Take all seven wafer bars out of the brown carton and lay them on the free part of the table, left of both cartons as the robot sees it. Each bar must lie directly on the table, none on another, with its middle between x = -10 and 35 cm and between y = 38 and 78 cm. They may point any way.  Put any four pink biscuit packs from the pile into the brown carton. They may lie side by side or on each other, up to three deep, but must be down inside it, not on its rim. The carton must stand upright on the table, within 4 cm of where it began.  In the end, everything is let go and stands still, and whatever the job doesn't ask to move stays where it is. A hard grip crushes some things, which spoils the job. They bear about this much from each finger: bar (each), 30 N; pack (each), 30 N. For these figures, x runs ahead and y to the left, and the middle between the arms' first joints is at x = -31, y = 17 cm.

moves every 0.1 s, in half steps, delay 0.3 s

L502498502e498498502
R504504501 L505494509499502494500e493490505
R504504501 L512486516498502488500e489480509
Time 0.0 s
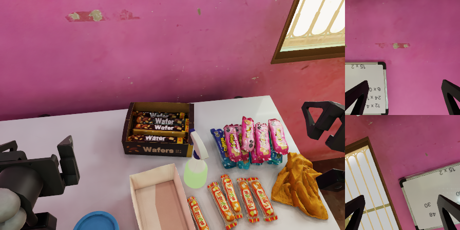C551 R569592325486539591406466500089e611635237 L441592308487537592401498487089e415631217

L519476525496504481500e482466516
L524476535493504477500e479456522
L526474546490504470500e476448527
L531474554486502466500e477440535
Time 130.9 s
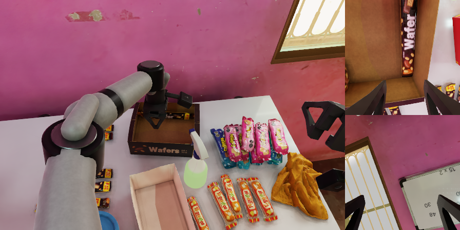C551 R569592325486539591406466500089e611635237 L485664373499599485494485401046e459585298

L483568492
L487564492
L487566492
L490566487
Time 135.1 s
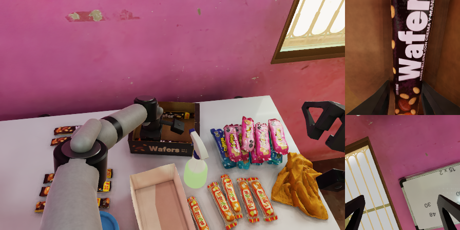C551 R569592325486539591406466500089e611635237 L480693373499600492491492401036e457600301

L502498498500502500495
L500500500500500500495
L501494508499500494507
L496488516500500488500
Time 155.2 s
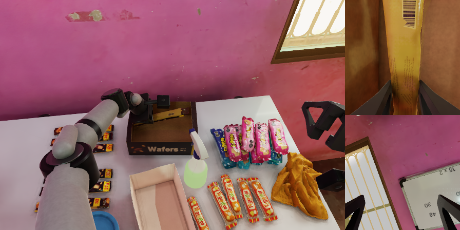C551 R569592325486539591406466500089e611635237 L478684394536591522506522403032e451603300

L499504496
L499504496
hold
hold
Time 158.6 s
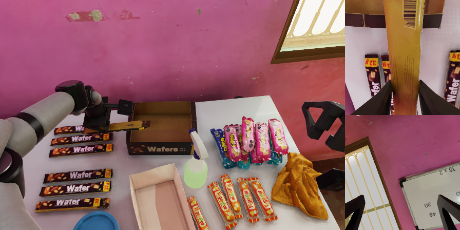C551 R569592325486539591406466500089e611635237 L442668369508599507506506400032e433581283

L439500474495498507500
L441504474495498505500
L437508474497496506500
L439518476497496506500
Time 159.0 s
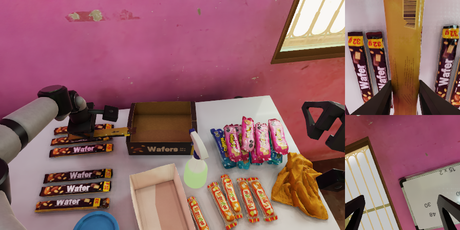C551 R569592325486539591406466500089e611635237 L431669364505600503507503400032e430580279

L444528477497496506500
L454540478
L458544483
L458550483
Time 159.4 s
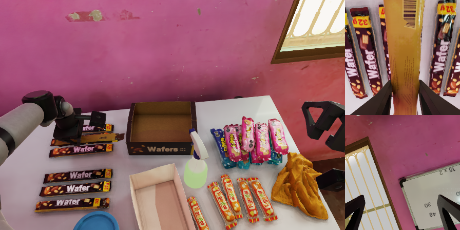C551 R569592325486539591406466500089e611635237 L421670359503600501508501400032e428581277

L462550483
L473534489
L479530493
L480528497
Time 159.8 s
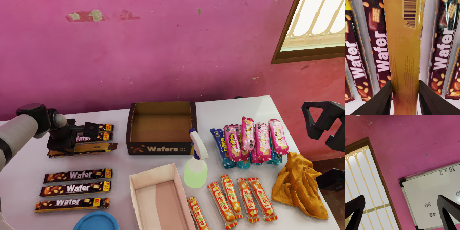C551 R569592325486539591406466500089e611635237 L415679356502600501508500400032e426585277

L480528497
L486524496
L490518501
L491516505
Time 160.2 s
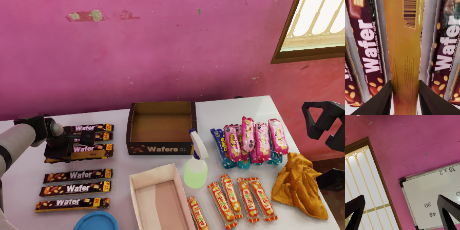C551 R569592325486539591406466500089e611635237 L411686353502600500509500400032e425588277

L497516506
L499514506
L497512508
L495512507
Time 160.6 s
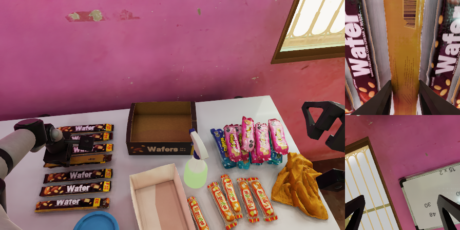C551 R569592325486539591406466500089e611635237 L410690352501600499510499400032e425590278

L495506507
L497502506
L495496507
L495498507
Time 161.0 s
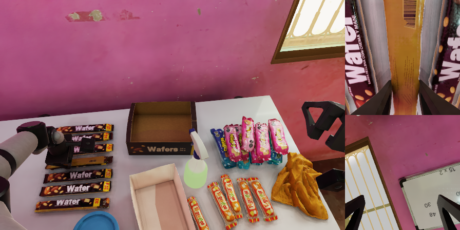C551 R569592325486539591406466500089e611635237 L410693352501600499510499400032e425592279

L495498507
L495498507
L499498504
hold
hold
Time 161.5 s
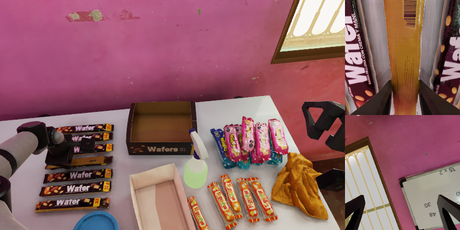C551 R569592325486539591406466500089e611635237 L410693352501600500509500400032e426592279

L500498502500500502514
L500498502500500502511
L500498500498500500507
L498498498
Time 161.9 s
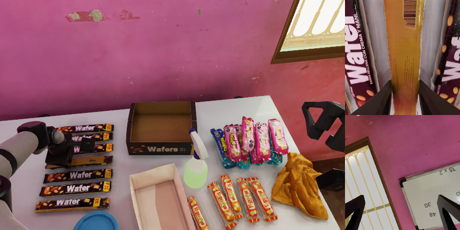C551 R569592325486539591406466500089e611635237 L410693353501600500509500400034e426592279

L496480499
L498466498
L497432496
L495410489502500500500
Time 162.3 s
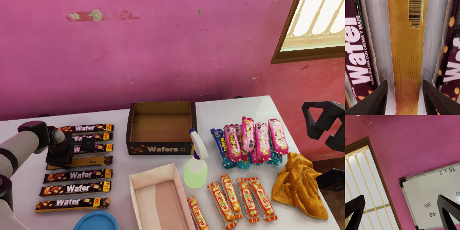C551 R569592325486539591406466500089e611635237 L410693353500600500509500400043e426592279

L483400478506498503500
L476400471508496501500
L476404465508496501500
L478404465508498501500
